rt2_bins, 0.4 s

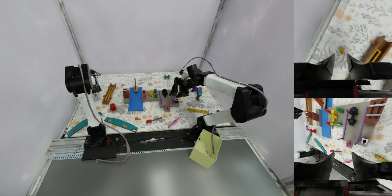R 233 -166 148, 48 52 -71, 16 -85 -51, 61. L 421 437 48, 65 36 -67, 47 -88 -1, 44. Camera -381 67 707, 73 -6 -69, -8 -100 0

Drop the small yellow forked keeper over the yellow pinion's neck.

0 128 128 128 128 128 128 78 127 128 128 127 128 128 122
